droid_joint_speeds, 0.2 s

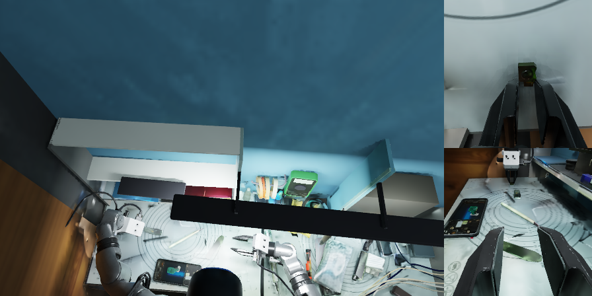R joints -22 -44 30 6 41 -14 60, 231 -39 96, 9 99 -13, 100 -9 -1, 29. L joints -50 67 -34 54 27 -30 -69, 260 367 12, 0 8 -100, -99 12 1, 13. Camera 30 1 1137, 47 3 -88, 8 -100 1

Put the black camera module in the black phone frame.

[0.00, 0.00, 0.00, 0.00, 0.00, 0.00, 0.00, 0.64, 0.24, 0.28, 0.15, -0.63, -0.26, 0.27, -0.32, 1.00]
